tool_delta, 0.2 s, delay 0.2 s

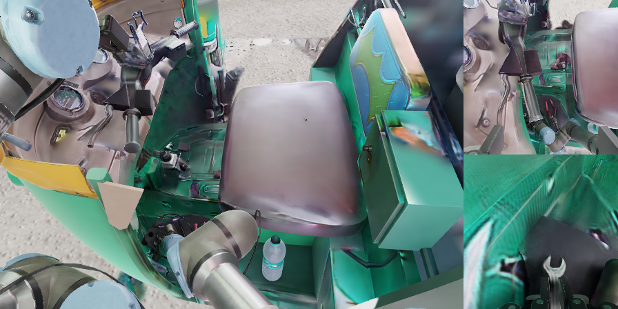R -351 1234 631, -40 80 44, 51 -21 84, 13. L -252 303 519, 4 87 50, 100 1 -9, 87. Camera 840, -3 74 67, 100 5 0

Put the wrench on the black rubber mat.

R495499504500500500487 L500500500500500500501
